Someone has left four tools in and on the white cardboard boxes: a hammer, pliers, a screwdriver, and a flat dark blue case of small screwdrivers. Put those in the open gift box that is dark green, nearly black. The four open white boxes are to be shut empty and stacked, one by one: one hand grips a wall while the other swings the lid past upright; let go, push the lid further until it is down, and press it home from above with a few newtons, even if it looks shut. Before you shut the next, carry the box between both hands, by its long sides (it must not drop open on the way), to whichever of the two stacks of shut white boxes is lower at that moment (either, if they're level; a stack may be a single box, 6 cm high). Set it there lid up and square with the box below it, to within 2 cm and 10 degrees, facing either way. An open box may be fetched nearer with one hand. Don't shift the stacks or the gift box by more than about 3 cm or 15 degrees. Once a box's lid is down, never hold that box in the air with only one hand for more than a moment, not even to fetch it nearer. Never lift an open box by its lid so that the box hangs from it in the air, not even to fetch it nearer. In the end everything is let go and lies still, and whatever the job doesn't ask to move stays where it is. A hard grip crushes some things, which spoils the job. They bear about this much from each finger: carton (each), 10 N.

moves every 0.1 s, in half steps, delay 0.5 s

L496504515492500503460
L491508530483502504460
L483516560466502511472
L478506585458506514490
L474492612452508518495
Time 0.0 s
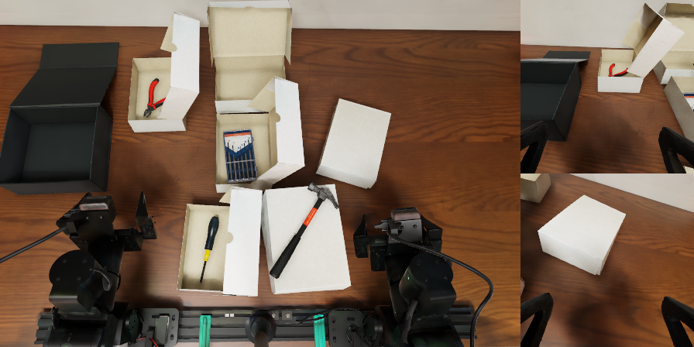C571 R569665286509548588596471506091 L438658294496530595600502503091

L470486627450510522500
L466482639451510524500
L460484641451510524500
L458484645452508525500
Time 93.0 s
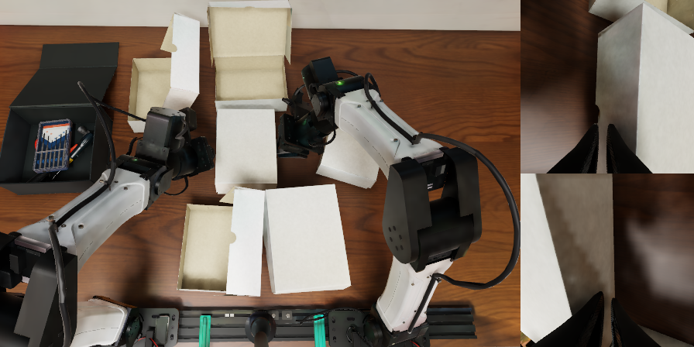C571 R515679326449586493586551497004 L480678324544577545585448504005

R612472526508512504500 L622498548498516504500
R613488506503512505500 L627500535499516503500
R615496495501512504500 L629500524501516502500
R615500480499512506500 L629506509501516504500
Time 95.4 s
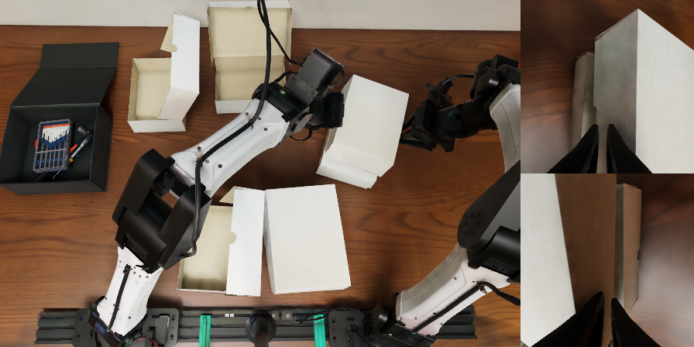C571 R579670330451586515581552472004 L545668341559574532581447474005

L505492497
L505492497
L505492497
L505492497
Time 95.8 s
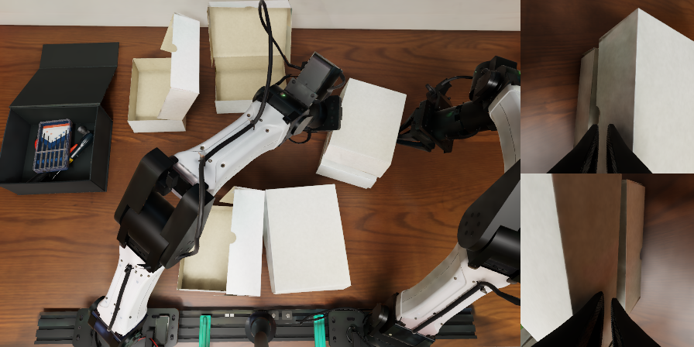C571 R578670330450585515580553472004 L545670341557576532582448475005

L505492497
L505492497
L503492498
L503492498
L503492498
R497502499 L504496495
R499508498 L503498493
R498514497 L499506488
R497518495 L499508484
R498520497 L499510484
R499520498 L500504490
R499518498 L501496494
R499516498 L501496494
R497510499 L500496493
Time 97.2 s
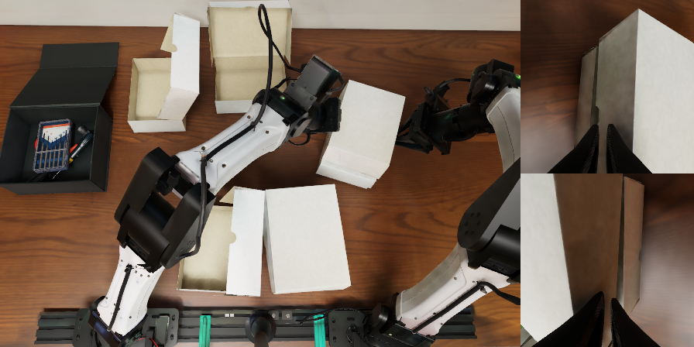C571 R578673330449585515580553472004 L544673341557576532582448475005

R496506498 L498496494
R496506498 L498496494
R496506498 L498496494
R496506498 L498496494
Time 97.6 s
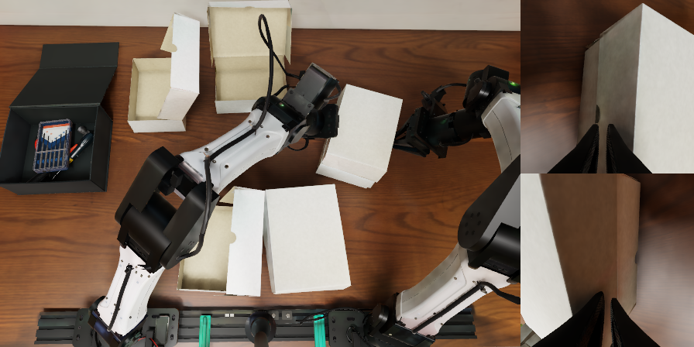C571 R579676330450585516581553473004 L545676340558575532582448475005

R496506498 L498496494
R496506498 L497496492
R496506498 L498496494
R517504493 L481498503
R537502487 L462500511
R552490484 L448488516
R560480486 L433474526
R557484498500500490500 L436466534505494504500
R552496501503502486500 L436466541508490504500
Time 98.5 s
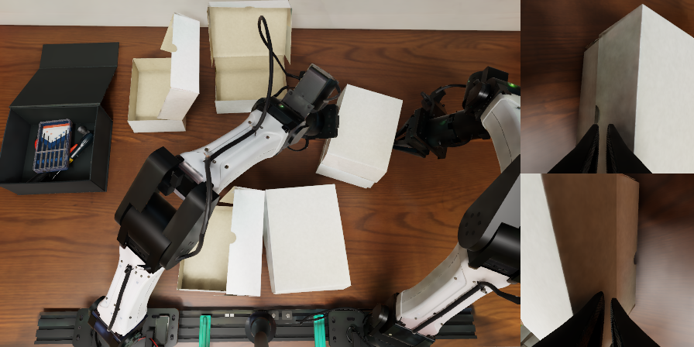C571 R579676330450585517581553473004 L545676340558575532581447475005

R542508498497502485500 L440474543509486506500
R543510495494504485500 L441484542508486509500
R542512494494504485500 L440488543508486509500
R543512495494504485500 L440486543508486509500
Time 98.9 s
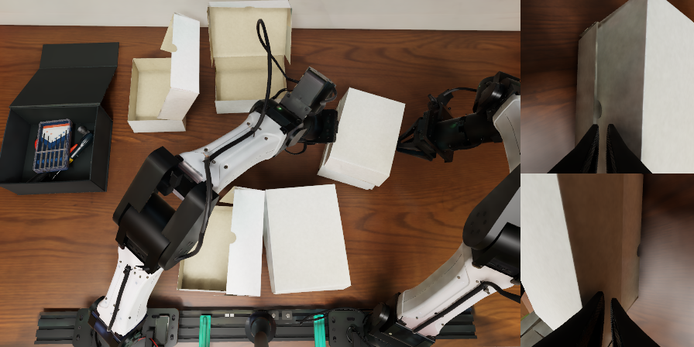C571 R581672327444581517577559475004 L545676337563574525578444472005

R540512495494504485500 L449486539508486509500
R531512496493502486500 L467490527507490507500
R518510495493500490500 L486498512504494507500
R511508495496500493500 L495502503
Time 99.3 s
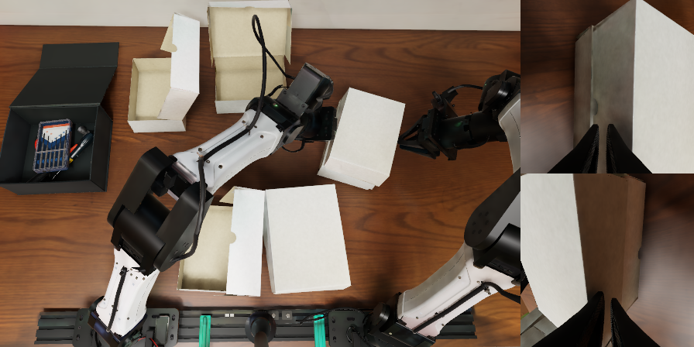C571 R581672328443581518577559476004 L544674337563573525577443471005

R505504497
hold
hold
L504498499
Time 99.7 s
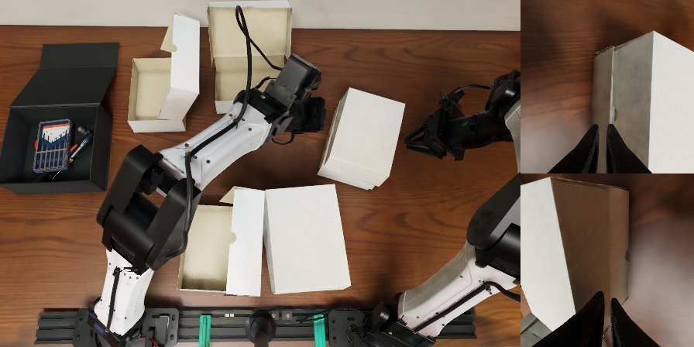C571 R586673328448584517580555475004 L538672342560574530580446474005

L504498499
L504498499
L504498499
L503498501
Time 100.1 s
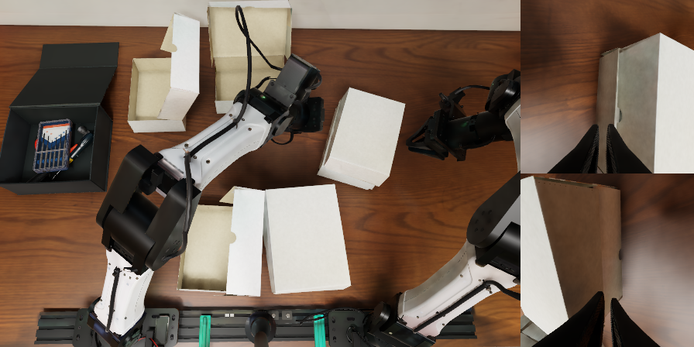C571 R587673327450585516581553474004 L537673342558575531581448474005

L503498501
L503498501
L503498501
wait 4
R499482496 L488488503500500500540
R500466493502498499500 L472478505500500500540
R487428492507494496500 L431466498501498504519
R473392496513490491500 L395454494503496508500
R444360499522484485500 L359460477501494516500
R419346502528478481500 L343482461500494522500
R388362496530474480500 L337502451498494526500
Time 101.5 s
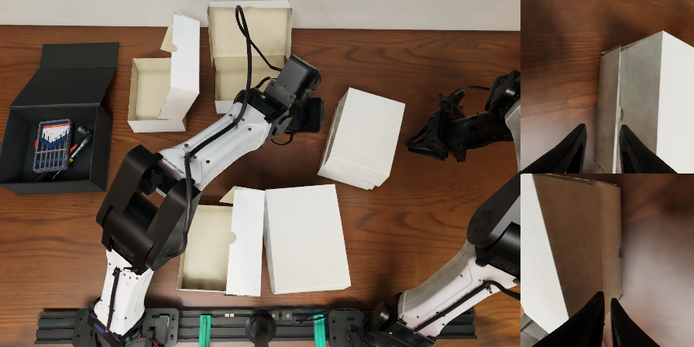C571 R586673325448584514580554472004 L536674341557576530582448475044

R377386489527474479500 L333512449497494528500
R366412480523474480500 L336512447497494531500
R357432474520474479500 L341512443499494530500
R354442470521476478500 L366516419499494530500
